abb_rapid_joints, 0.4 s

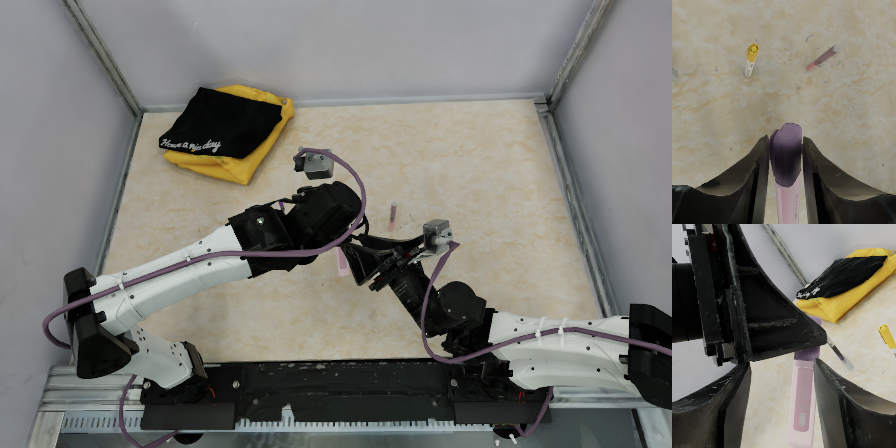R joints 70 53 16 51 34 26, 189 -35 265, 80 56 21, 56 -60 -57, 45. L joints -63 84 80 -44 -36 -50, 245 1 247, 77 -22 -60, -9 -97 24, 21. Camera -162 -26 962, 49 4 -87, 0 -100 -4
T_ROB_R: MoveAbsJ [70.2,52.9,16.3,51.5,34.1,26.3], vmax, fine, tool0;
T_ROB_R: g_MoveTo 44.9;
T_ROB_L: MoveAbsJ [-62.6,84.4,80.5,-44.0,-36.3,-50.4], vmax, fine, tool0;
T_ROB_L: g_MoveTo 21.4;

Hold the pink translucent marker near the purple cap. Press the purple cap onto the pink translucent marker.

T_ROB_R: MoveAbsJ [48.3,40.1,14.0,32.6,15.1,31.7], vmax, fine, tool0;
T_ROB_R: g_MoveTo 44.7;
T_ROB_L: MoveAbsJ [-58.9,79.4,69.8,-26.8,-29.4,-34.5], vmax, fine, tool0;
T_ROB_L: g_MoveTo 0.0;
